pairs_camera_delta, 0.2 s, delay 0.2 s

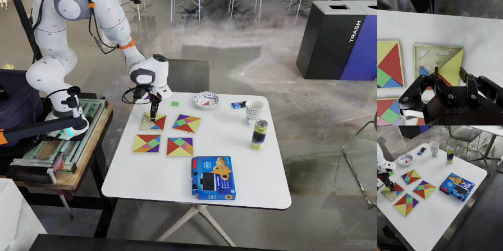R -183 -48 1436, -17 74 65, 6 -65 75, 59. Camera 920, 0 -76 -65

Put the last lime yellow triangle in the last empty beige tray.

position x=+1 y=-1 z=+2 rotation rx=-0.5 ry=+0.3 rz=+0.8 grip=-3
